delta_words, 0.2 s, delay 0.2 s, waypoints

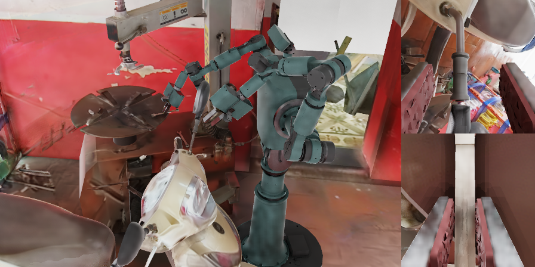R -197 1314 2141, -46 86 -20, -40 0 92, 11. L 36 894 1389, -71 70 -3, -63 -66 -40, 36. Camera 1334, 0 56 83, 100 0 0

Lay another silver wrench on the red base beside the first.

R up 25 tipleft 1 close 11 L left 1 tipaway 0 open 1
